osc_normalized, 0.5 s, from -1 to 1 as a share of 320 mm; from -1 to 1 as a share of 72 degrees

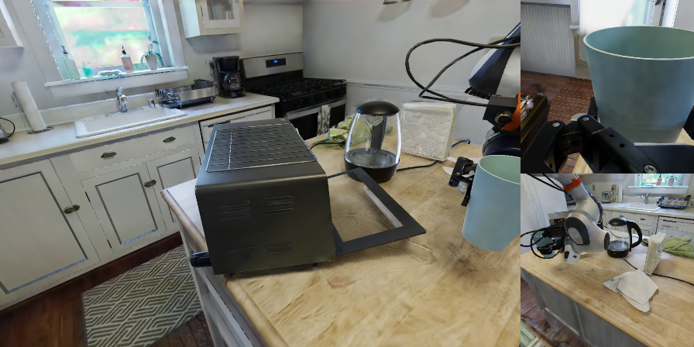R 345 14 147, -16 97 -21, 99 17 3, 74. Camera 311 465 389, 72 -52 -45, -62 -78 -8

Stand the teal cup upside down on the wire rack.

[0.000, 0.000, 0.000, 0.001, 0.001, 0.000, 0.22]
